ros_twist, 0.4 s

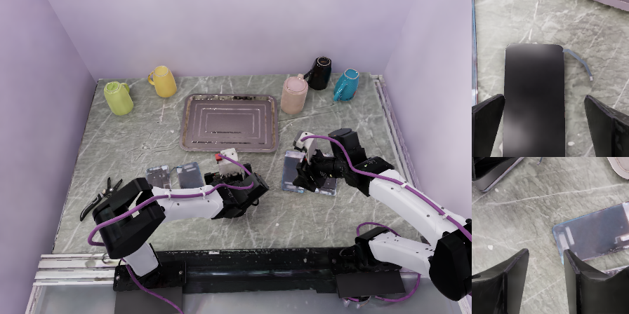R 226 -138 123, 37 68 -63, 85 -53 -7, 39. L 245 59 60, 80 7 -59, 15 -98 9, 85. Camera -187 61 965, 51 -2 -86, -7 -100 -2

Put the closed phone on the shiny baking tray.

right_twist: {linear: {x: 0.000, y: 0.000, z: 0.000}, angular: {x: 0.00, y: 0.00, z: 0.00}}
right_gripper: {position: 0.040}
left_twist: {linear: {x: -0.003, y: 0.001, z: -0.005}, angular: {x: 0.02, y: 0.02, z: -0.01}}
left_gripper: {position: 0.085}
